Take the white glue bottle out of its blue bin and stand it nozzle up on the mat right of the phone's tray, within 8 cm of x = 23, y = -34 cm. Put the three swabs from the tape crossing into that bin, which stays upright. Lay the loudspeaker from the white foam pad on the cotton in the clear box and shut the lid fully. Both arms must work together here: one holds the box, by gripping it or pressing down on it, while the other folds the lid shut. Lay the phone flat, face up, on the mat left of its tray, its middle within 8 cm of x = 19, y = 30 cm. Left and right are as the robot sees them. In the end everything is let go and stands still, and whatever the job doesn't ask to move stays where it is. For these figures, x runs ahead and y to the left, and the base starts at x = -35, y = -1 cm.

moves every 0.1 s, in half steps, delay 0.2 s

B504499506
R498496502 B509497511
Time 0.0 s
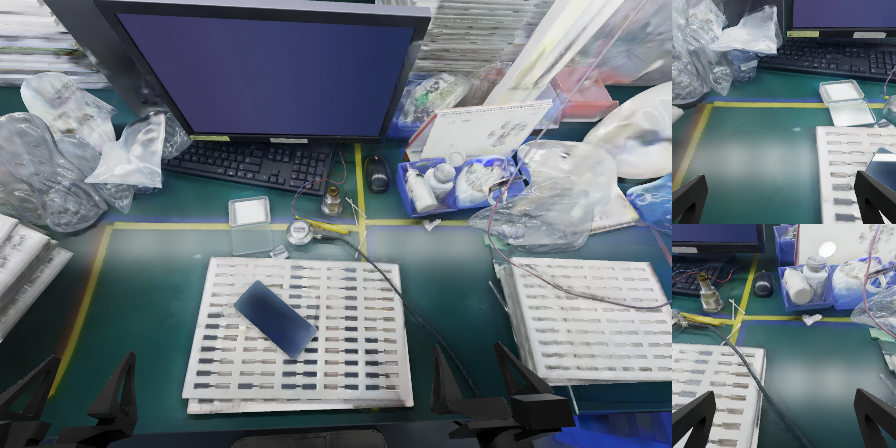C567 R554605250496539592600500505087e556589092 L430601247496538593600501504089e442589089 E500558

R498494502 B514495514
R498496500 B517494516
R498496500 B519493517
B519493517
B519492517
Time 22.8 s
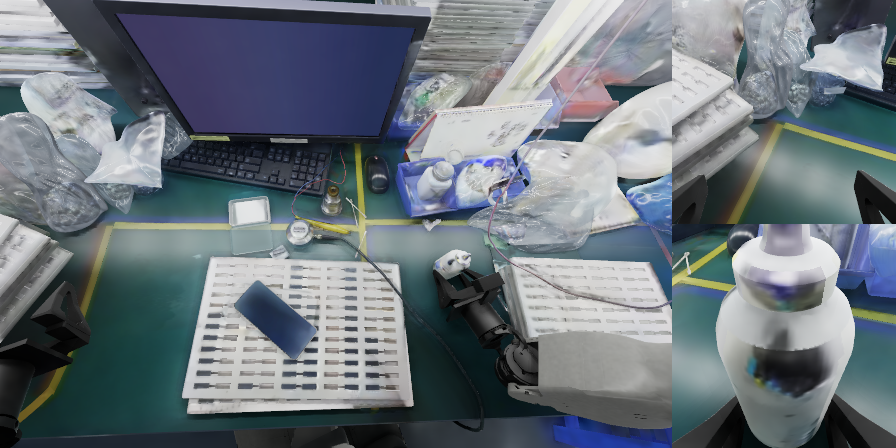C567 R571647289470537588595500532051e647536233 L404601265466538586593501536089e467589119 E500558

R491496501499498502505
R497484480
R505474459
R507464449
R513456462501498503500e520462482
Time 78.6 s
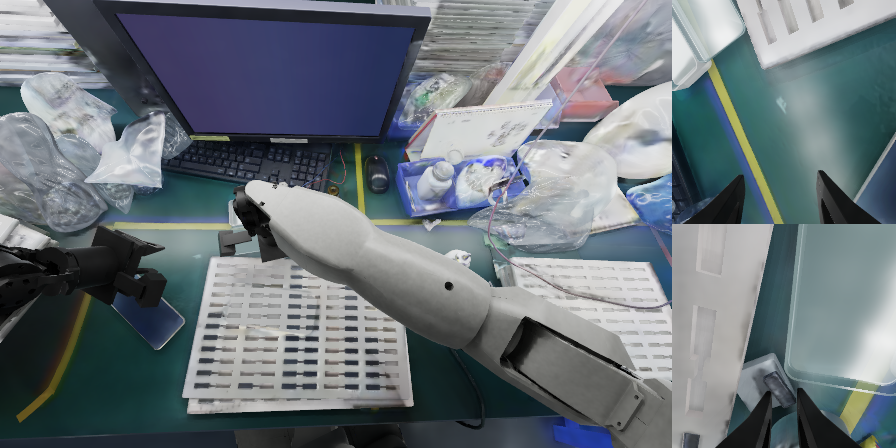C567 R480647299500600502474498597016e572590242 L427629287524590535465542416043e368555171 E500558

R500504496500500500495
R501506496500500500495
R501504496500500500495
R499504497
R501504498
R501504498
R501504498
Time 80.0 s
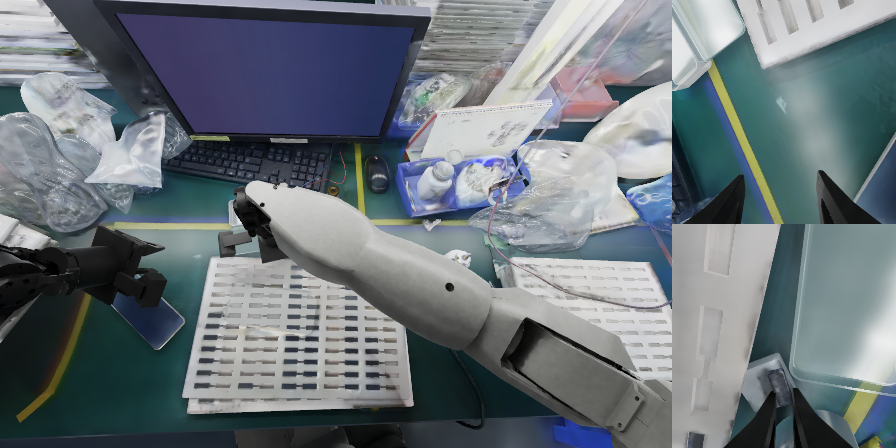C567 R480647298500600501474499597011e573590241 L427629287524590535465542416043e368555171 E500558

R500506500
R500504500
R501504498
R501504498
R500504500
R500504500
R501504498
R501504498
R500504500
R500504500
R500504500
R500500500
R500496500
R499492502
R501488503
R499482504e492504493
R496476505e490506492
R489460517
R487444523
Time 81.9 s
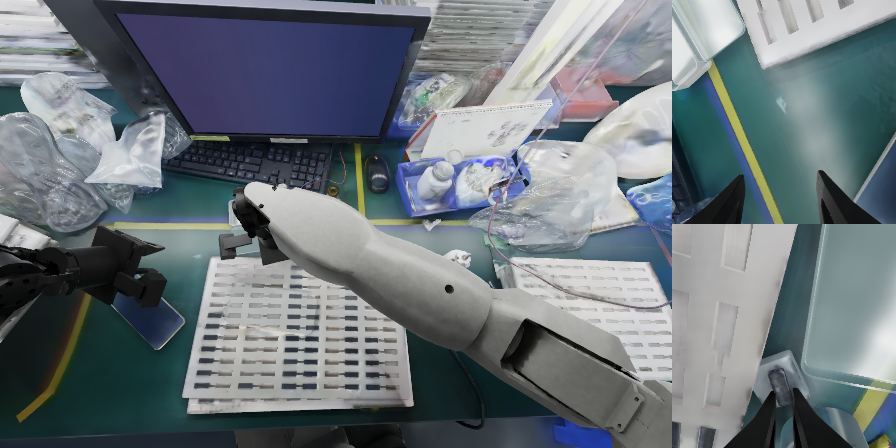C567 R481646297502600500474501597011e572590242 L427629287524590535465542416043e368555171 E500558

R472444551506494502500
R456450575507490503500
R450462586507488503500
R444468579505486504500
R447472572503486503500e453472561
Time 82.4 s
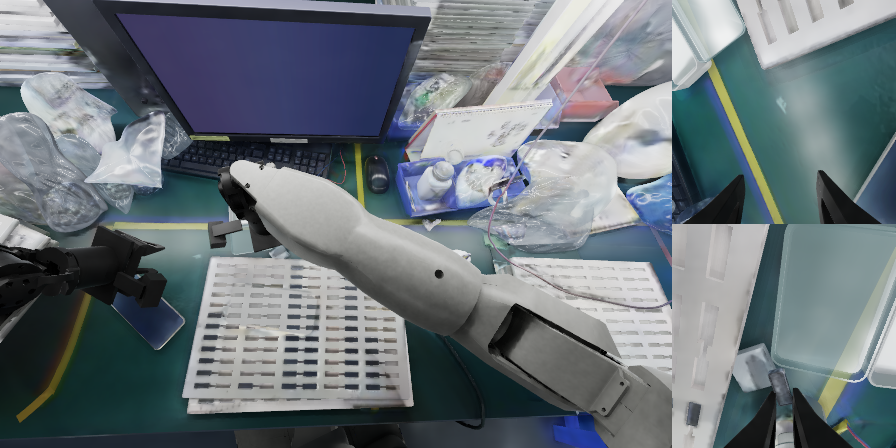C567 R476640303502600499469502595010e567589246 L427629287524590535465542416043e368555171 E500558

R466476549504492501500e477476549
R474474550506494502500
R476478551506494502500
R476484546504496501500
R472480539505496504500e483476538
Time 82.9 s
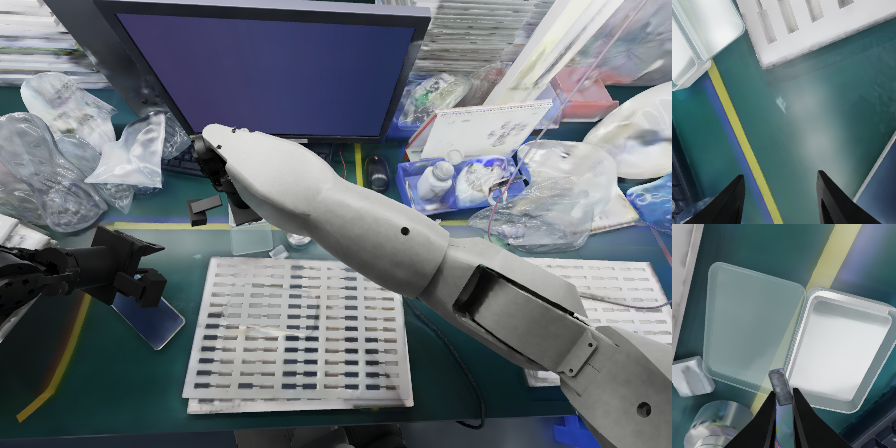C567 R467638313501600498460502591010e558585256 L426629286524590535465542416043e368555171 E500558

R477476532505496504500e494476538
R490482532506498500500
R500490534506502500500
R499500523
R496500516
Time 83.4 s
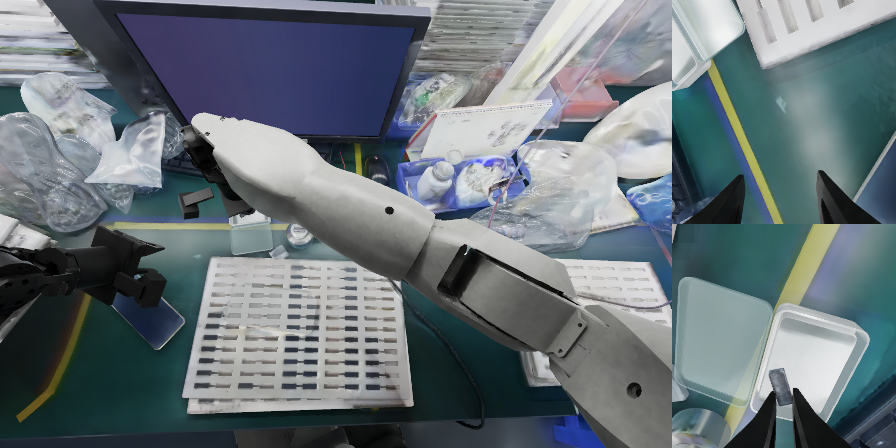C567 R463638317500600498456502590010e554582261 L426629286524590535465542416043e368555171 E500558

R494500515e504488519
R493498512e505486519
R499488519
R499478530506502502500
R498480527506502502500
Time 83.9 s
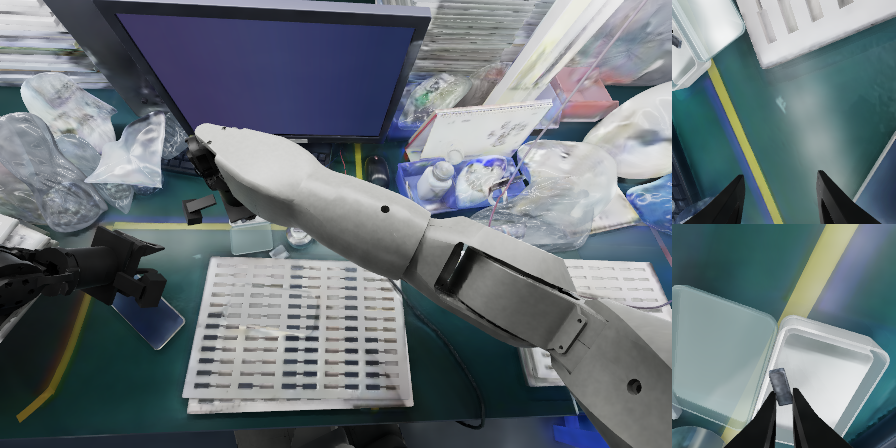C567 R462643315501600497455503589010e554581261 L426629286524590535465542416043e368555171 E500558

R496482522
R499486514
R499492508
R500498504
hold
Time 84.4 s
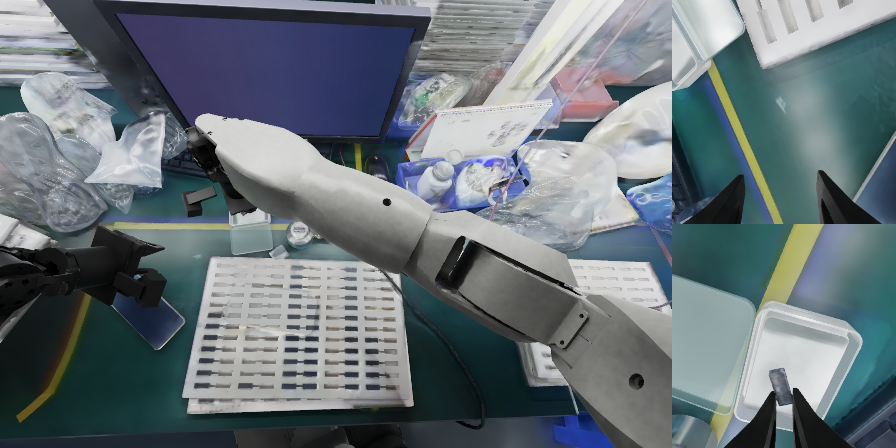C567 R462641319500600499456501590010e554580263 L426629286524590535465542416043e368555171 E500558

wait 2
R499504502
R501510503
R502512501500498500500
R503516499
R503518499
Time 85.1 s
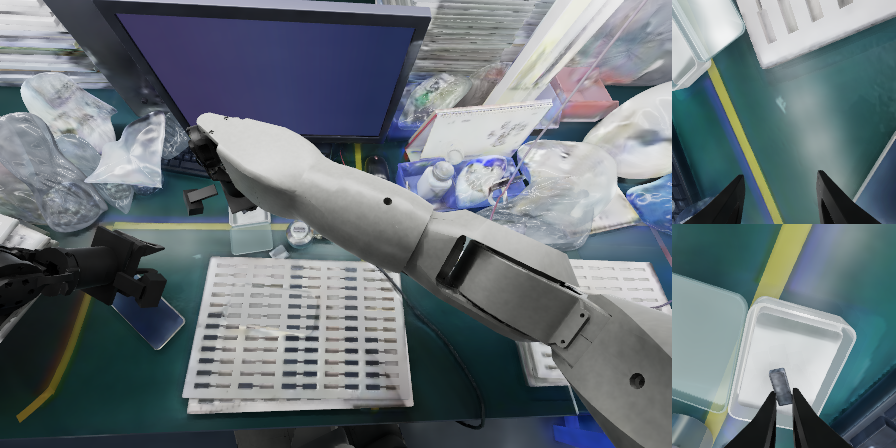C567 R463641320500600500457500590010e555580263 L426629286524590535465542416043e368555171 E500558

R503518499e503494508
R500512496e505494508
R501504496
R501496503500500500514
R501498503500500500510
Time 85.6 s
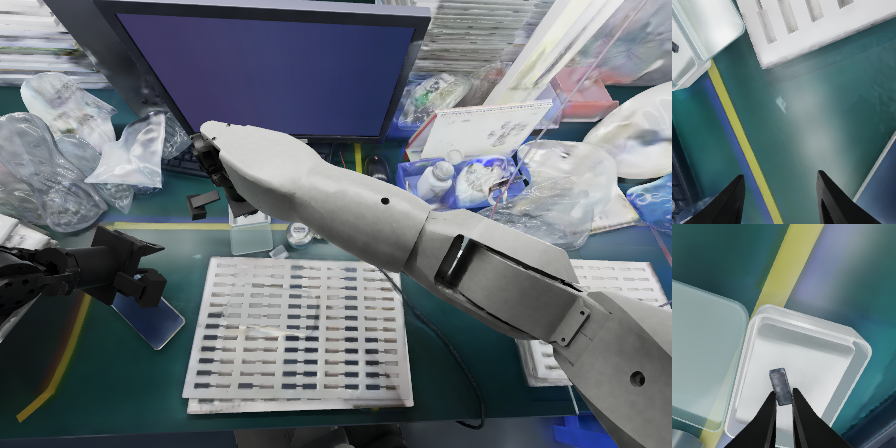C567 R462644319500600500455500589010e555580263 L426629286524590535465542416043e368555171 E500558

R502500501500500500507
hold
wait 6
R500478500
R500454500
R502454505498498512540
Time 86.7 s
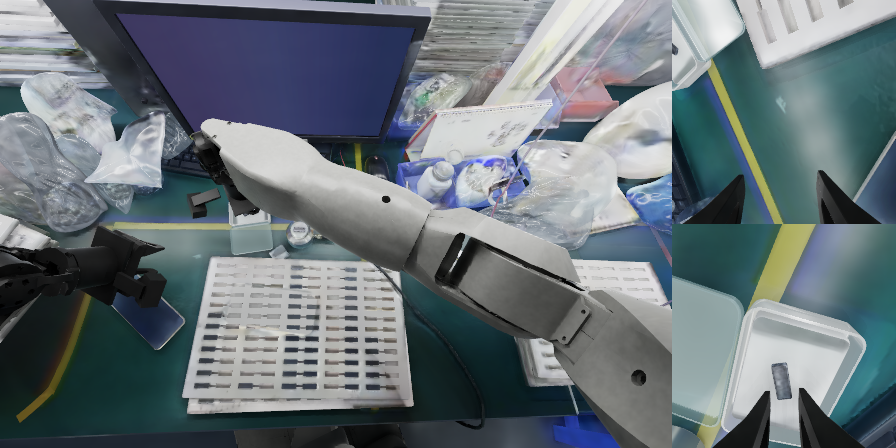C567 R463644320500600500456500590018e555579264 L426629286524590535465542416043e368555171 E500558

R506464513494496521540e539492509
R518490509489496528540e551500496
R531510503487496529533
R530514501485498533522 L506500507503506499500
R526516495483496532510 L513502511506512496500
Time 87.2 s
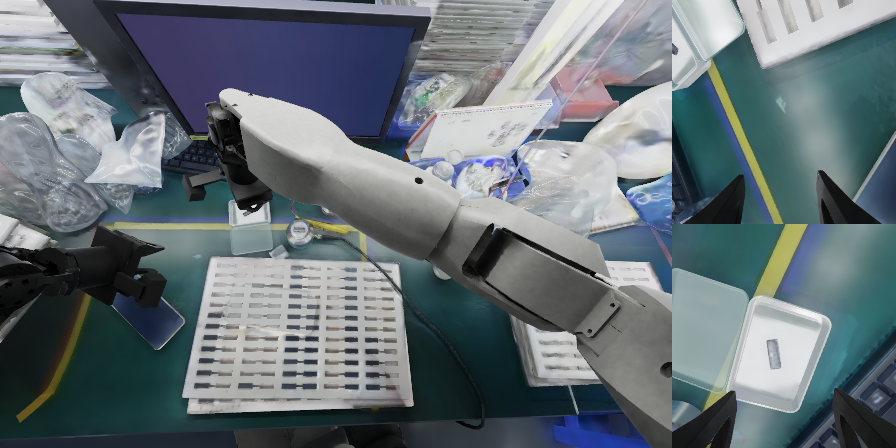C567 R463634322482598494454497589066e562578265 L426629286524590535466542416043e368556171 E500558

R521516491485494533500 L521504519512520492500
R519512496485496533500 L525508525514524491500
R519514496484496535500e531506482 L528510528517528489500
R520514497484496535500e527504487 L531508531518528488500
R527514502487496529500 L529506531518528488500
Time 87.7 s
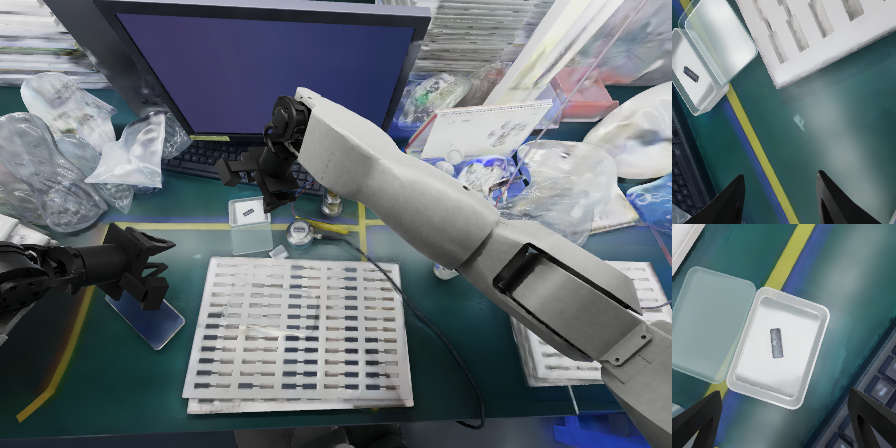C567 R467634323453586481452493588079e570582258 L431630290536585539456552427043e369557172 E500558

R522514504487498527500 L530506533520528488500
R510532497491498518500 L530506533520530488500
R503548493495498507500 L531506531518530488500
R490544487 L530506533518528488500
R481534484 L530504533517528489500
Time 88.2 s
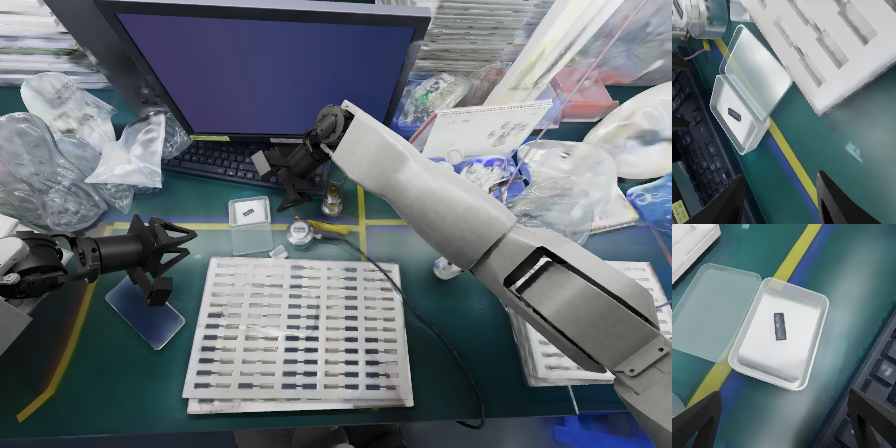C567 R473639326436571472452491588079e574583256 L439632296556573540446568451043e372560178 E500558

R485516490 L528512528514522492500
R491504495 L525514525508514495500
R497502497 L521514517506508496500
L517512511503504497500
L510512506
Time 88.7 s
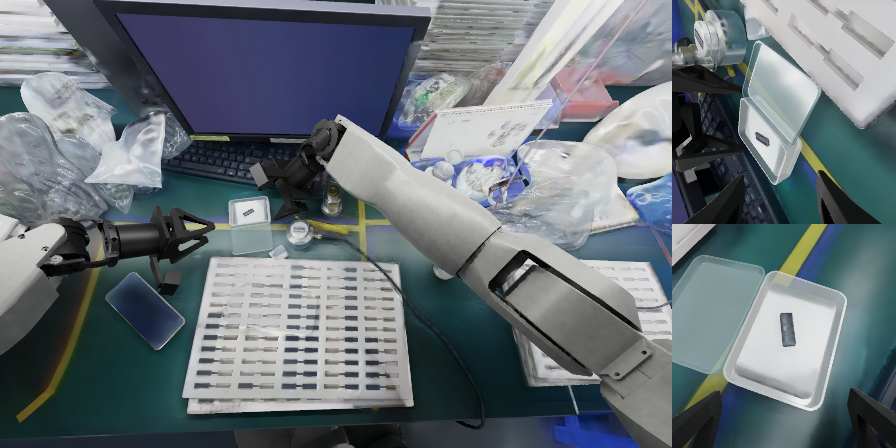C567 R470644323435571471452492587079e571584255 L446635302569563536445578470043e377563185 E500558

L509514505e500494517
L509514504e497492518
L505506510
L504498519
L503502514
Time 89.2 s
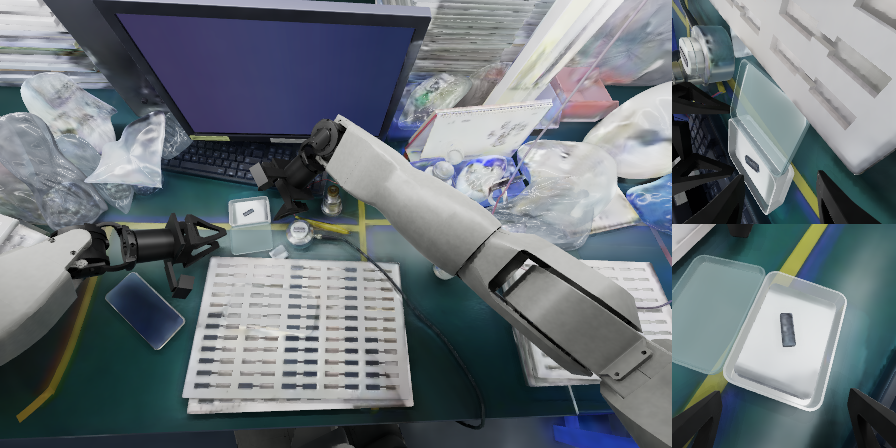C567 R470644323435571471452491587079e571584255 L450640302570563535444578471043e378564188 E500558

L503502508
L500500504
L499498504
L499498504e495492507
L499498504
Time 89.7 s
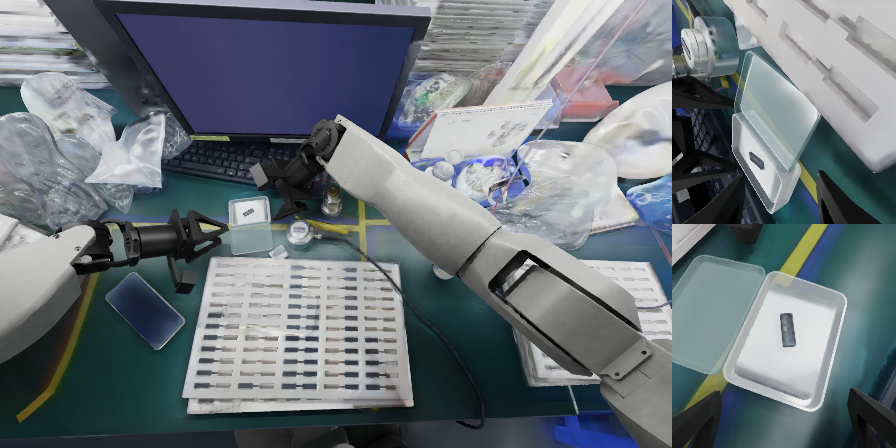C567 R470644323435571471452491587079e571584255 L450640304570562536445578471043e379564189 E500558

L496496505
L496496505
hold
hold
hold
